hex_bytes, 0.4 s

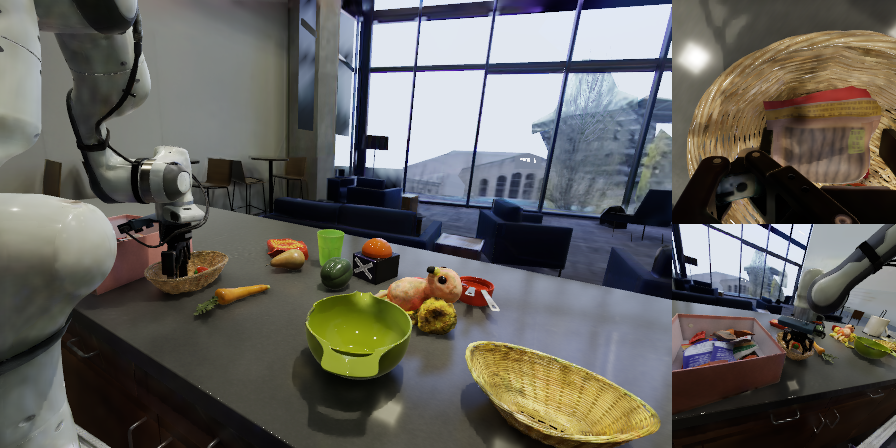R -399 367 798, 1 100 -7, -14 7 99, 79. Camera 382, 1 23 97, 100 -4 0

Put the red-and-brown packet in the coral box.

8077FC80F7FB80A7FA2C2
